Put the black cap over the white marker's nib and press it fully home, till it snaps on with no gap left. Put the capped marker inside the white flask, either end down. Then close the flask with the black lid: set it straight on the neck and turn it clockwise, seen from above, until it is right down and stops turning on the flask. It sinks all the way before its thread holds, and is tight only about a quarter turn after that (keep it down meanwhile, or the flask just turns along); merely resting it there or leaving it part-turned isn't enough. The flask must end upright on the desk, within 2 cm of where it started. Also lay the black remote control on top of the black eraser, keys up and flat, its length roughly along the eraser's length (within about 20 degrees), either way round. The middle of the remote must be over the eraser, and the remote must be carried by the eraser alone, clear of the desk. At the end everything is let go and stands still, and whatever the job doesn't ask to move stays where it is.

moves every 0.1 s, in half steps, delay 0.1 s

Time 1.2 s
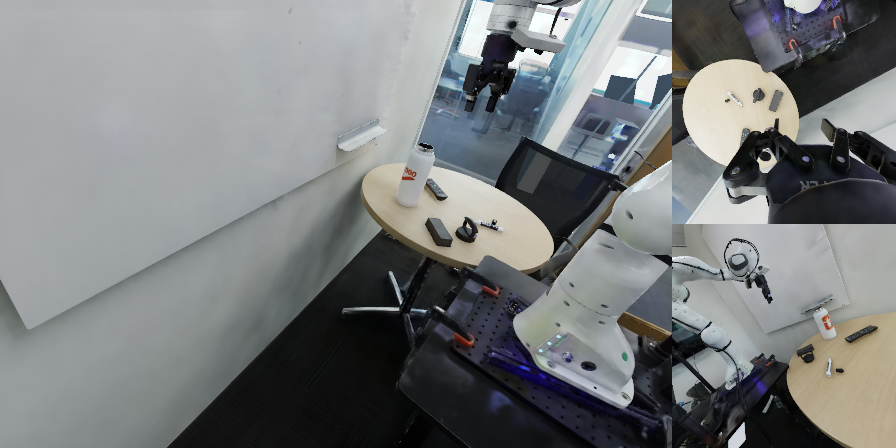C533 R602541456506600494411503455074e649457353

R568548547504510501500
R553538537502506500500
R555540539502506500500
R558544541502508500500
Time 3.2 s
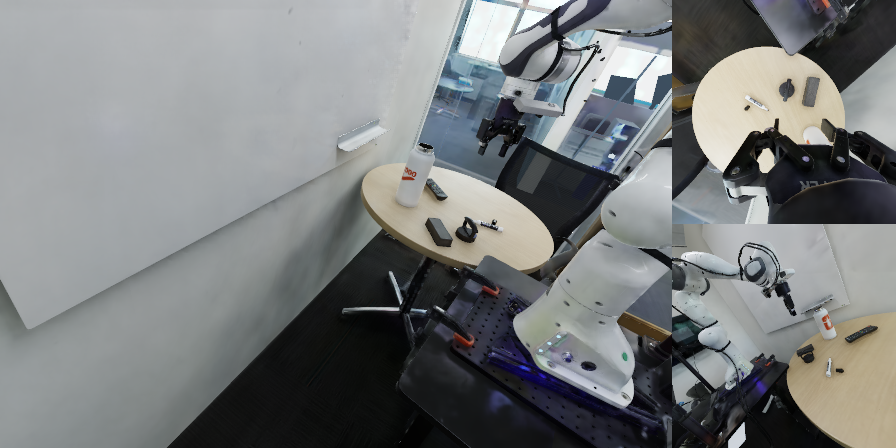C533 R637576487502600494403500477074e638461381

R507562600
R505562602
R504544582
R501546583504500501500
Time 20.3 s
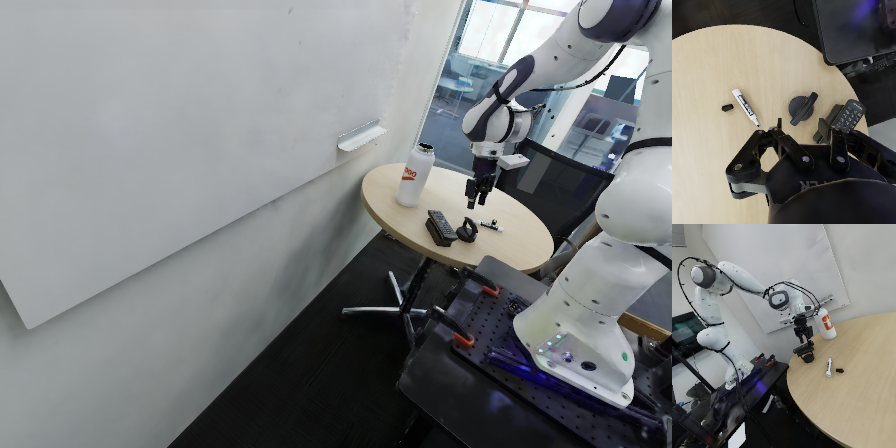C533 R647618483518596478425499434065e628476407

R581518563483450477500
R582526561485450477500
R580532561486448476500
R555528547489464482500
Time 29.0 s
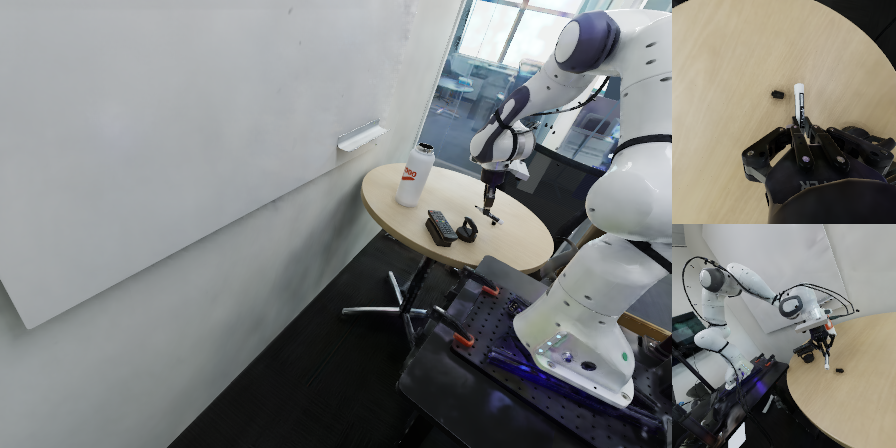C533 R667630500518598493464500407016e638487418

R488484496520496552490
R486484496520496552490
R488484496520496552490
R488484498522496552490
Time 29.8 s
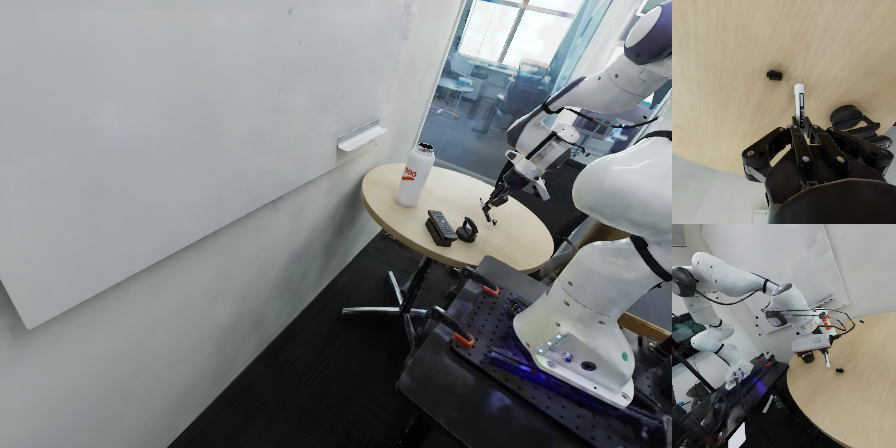C533 R664626500465593514463500407016e666484410

R485494504520496552490
R484496510522496554490
R487494516524496554490
R486490524524500554490
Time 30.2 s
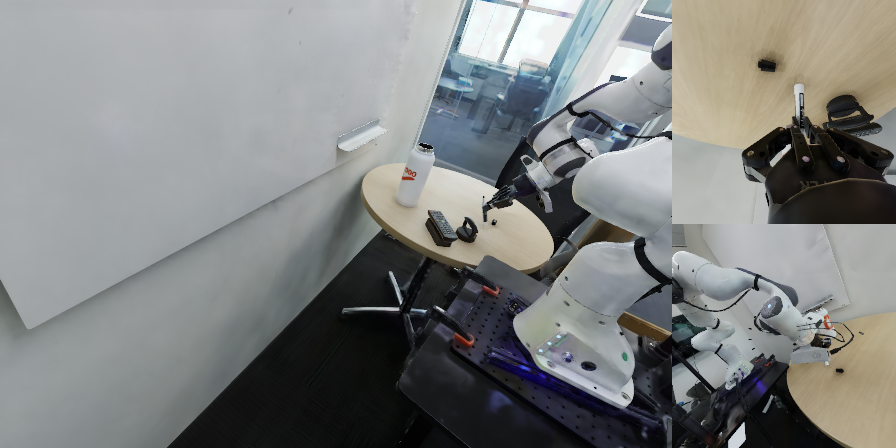C533 R661625498443580521463499407016e677487406

R486486528524504552490
R479482533523512546490
R474480535522520540490
R471484532519522531490
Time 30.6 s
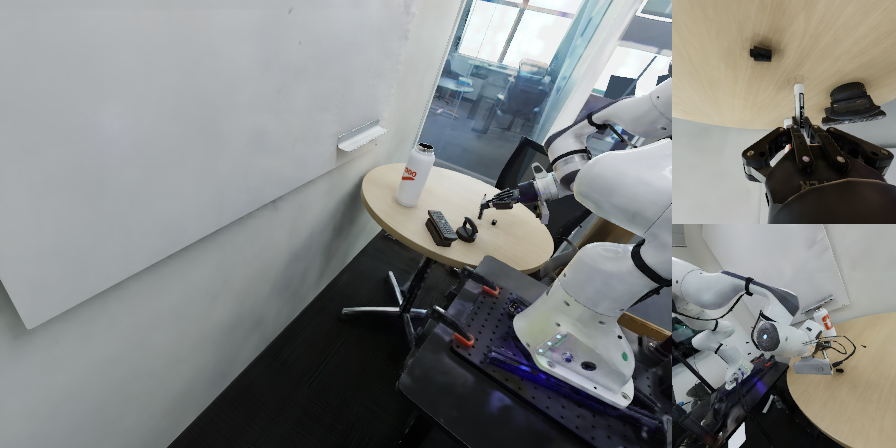C533 R659623500429563533457499410016e686492403

R470490526514524524490
R477504515512518516490
R487514508509514507490
R493520505508510503490
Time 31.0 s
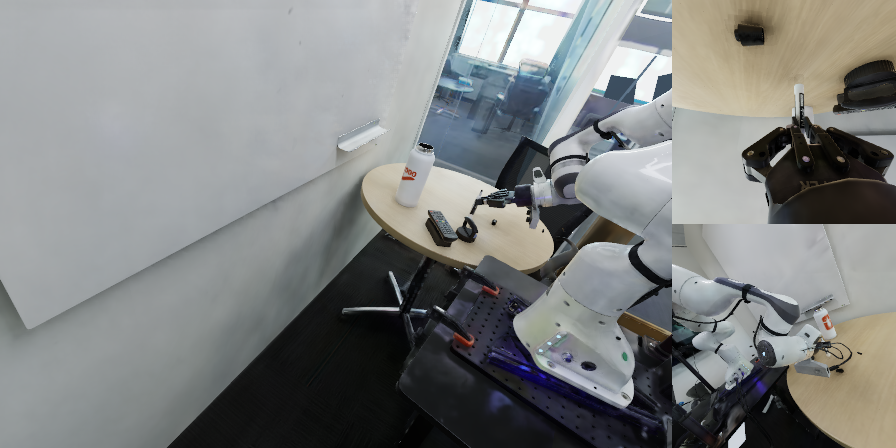C533 R654622503427553543448498415016e690495402

R497516506506506503490
R499514504
R504516503
R506516503
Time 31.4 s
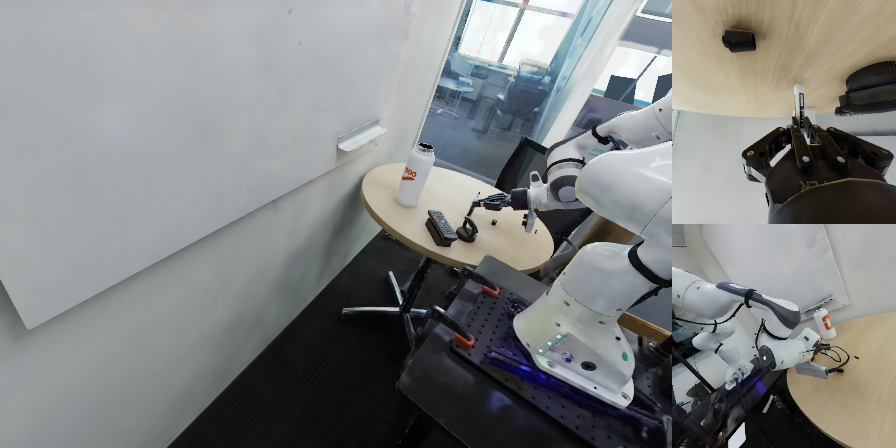C533 R653625503428553545446498416016e692497402

R506514503
R507510505
R507506507e522518491
R507504507e520516491
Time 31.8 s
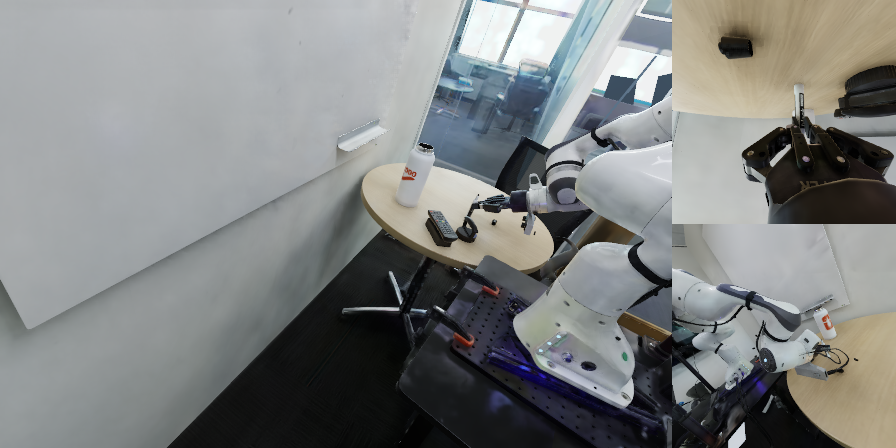C533 R653626502428552545446498416016e692498402

R507504507
R505504505
R506504503
R504504503
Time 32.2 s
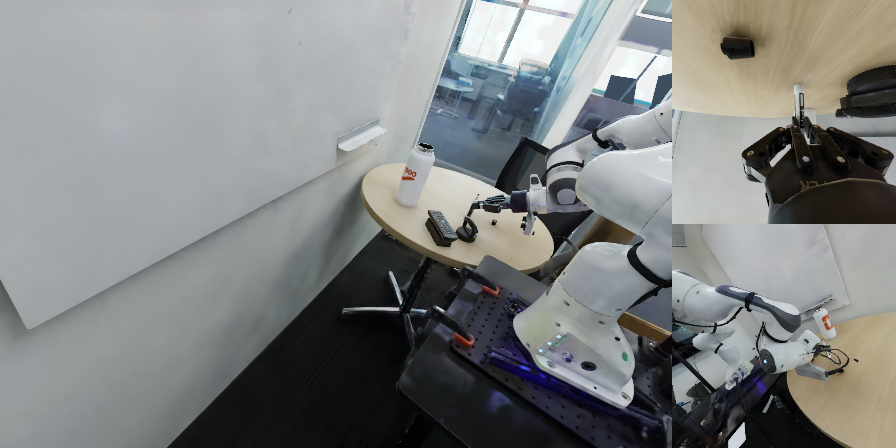C533 R654626503428551546445499416016e694499402

R504504503
R503504505
R501504504
R502504502
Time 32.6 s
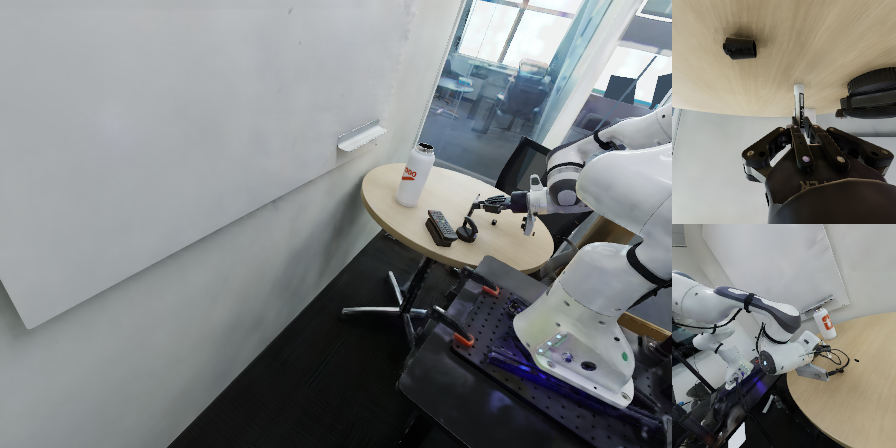C533 R654626503428551547446500416016e695500401

R500504500
R500504500
R500504500
R500504500498500500524
R500504500498500500524
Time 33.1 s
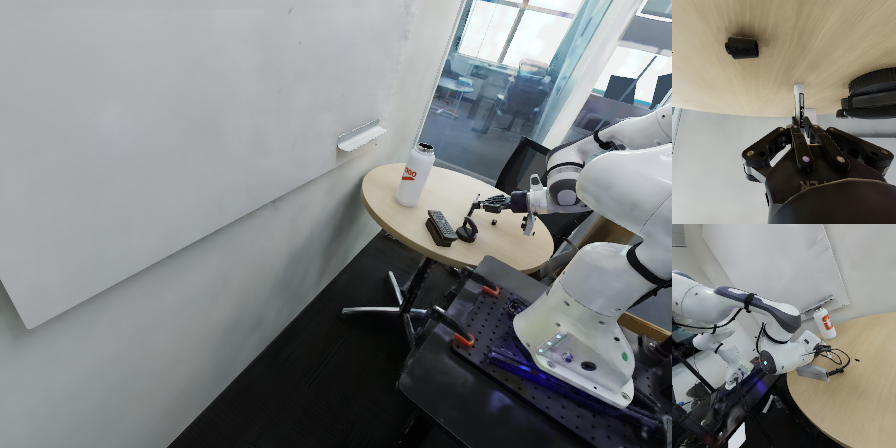C533 R654626503428551547446500416016e695500401

R500504500498500500523
R498500500500500500514
R498496500
R500494500
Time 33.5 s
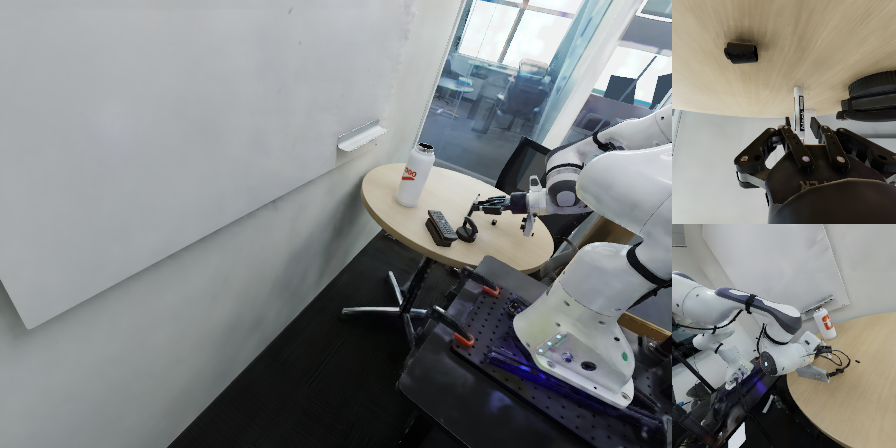C533 R654627503428551547446500416040e695501401

R500494500
R500494500
R498494500
R498496498
R500496498
R500496498
R516486488
R527476480
R543458470498502500500
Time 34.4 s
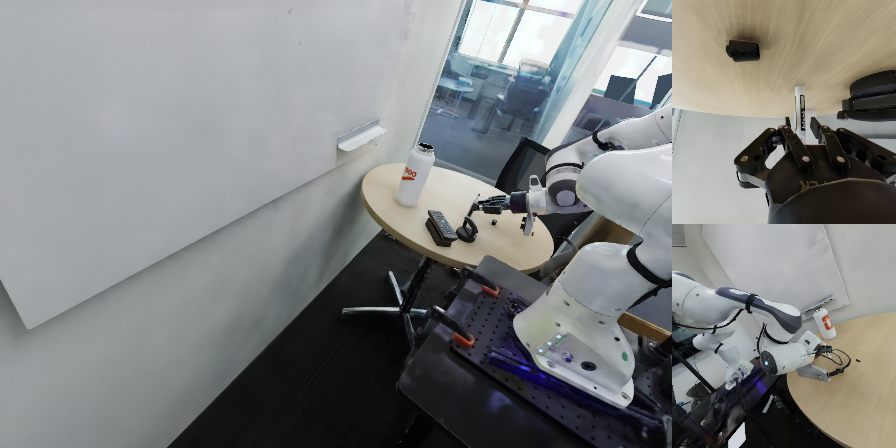C533 R655626503428552547446501416040e695499401

R551442459496502499500
R550440453492506497500
R544444452489510492500
R529458458482516485500
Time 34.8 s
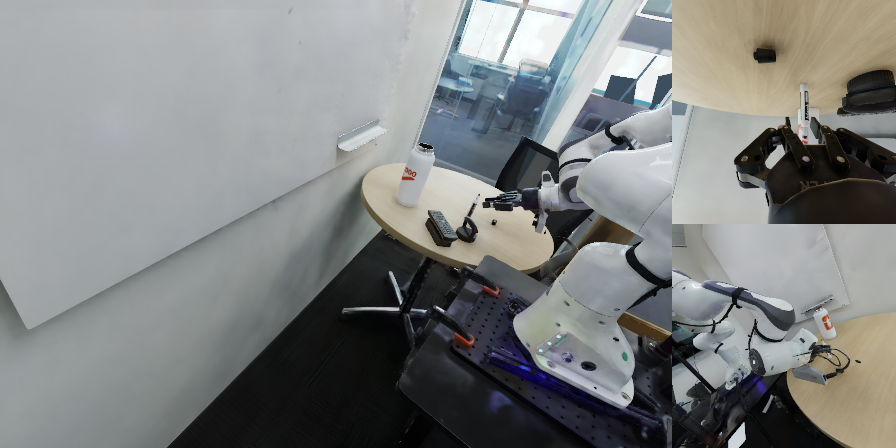C533 R664620501432554549443502418040e693493397

R520470465479522481500
R512486476473528476500
R505496483472532473500
R502504486468534473500
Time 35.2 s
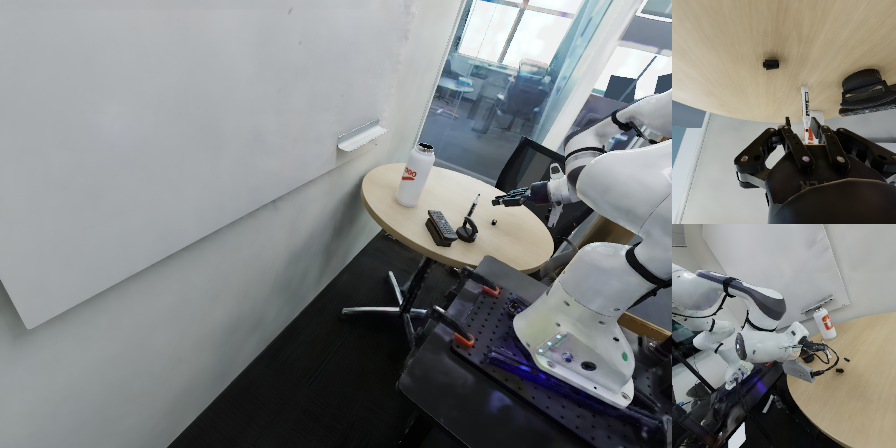C533 R669617500444566551434502425040e686485396

R502506488468536473500
R506506489465536474500
R510508487465536476500
R514508486465536476500
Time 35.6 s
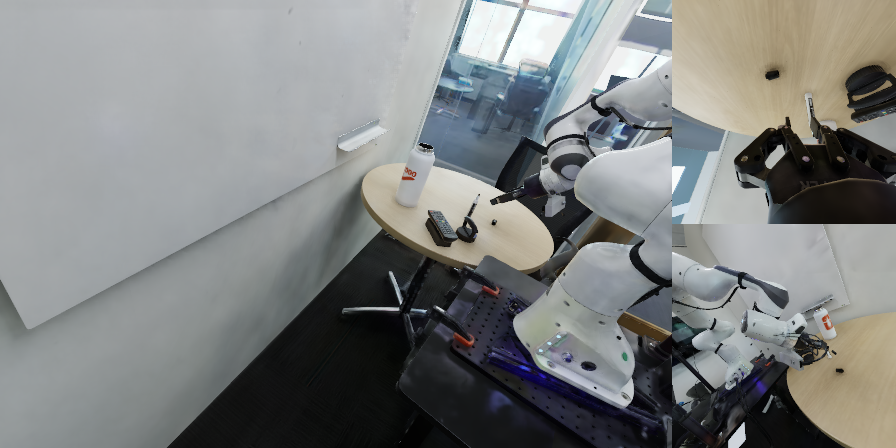C533 R669618501463580547422500437040e676480399

R518510487463536476500
R518510487463536478500
R516510486463538480500
R516510486463538480500
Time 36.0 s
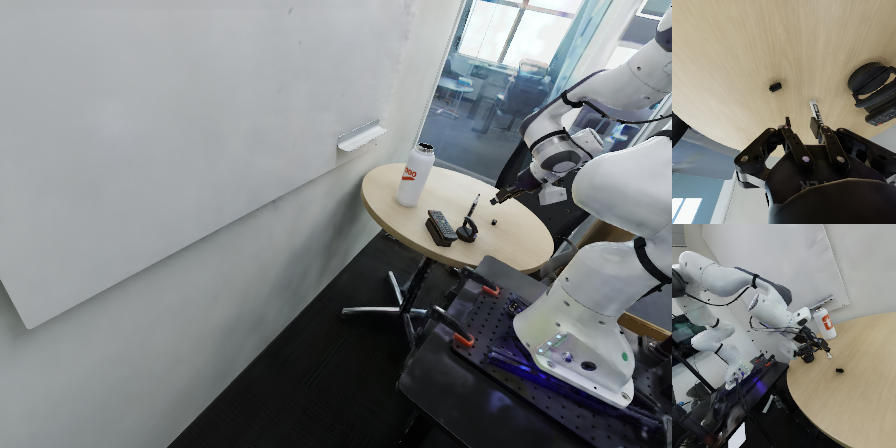C533 R671619502480591536413500451040e663478404

R516512488462538482500
R516514488460538486500
R517516493459540490500
R523520495461540492500
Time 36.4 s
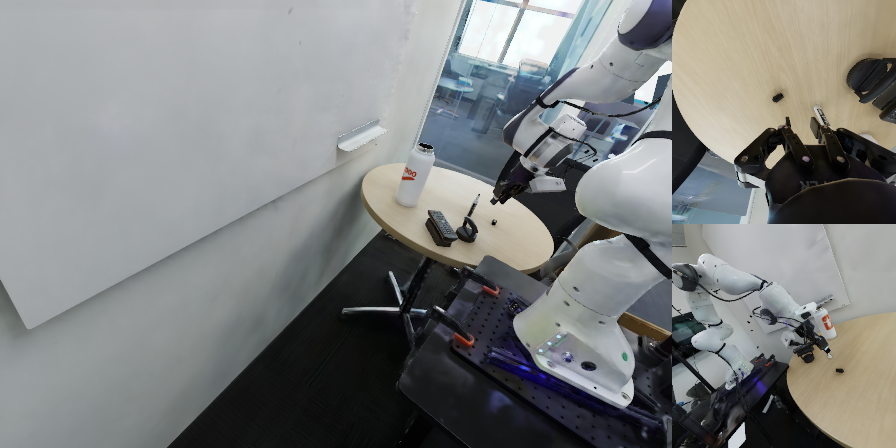C533 R673619501493597521405500468040e650477408

R526526500463542492500
R530536503463544492500
R532542505463544492500
R531544507464544495500
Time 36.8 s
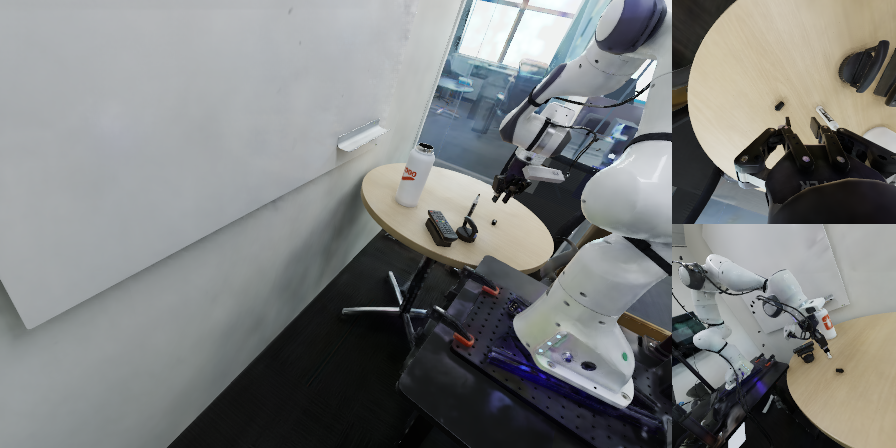C533 R674618501498600506401499489040e644480411

R533544509464546496500
R533544507466546497500
R535542507466546499500
R533542507465546501500
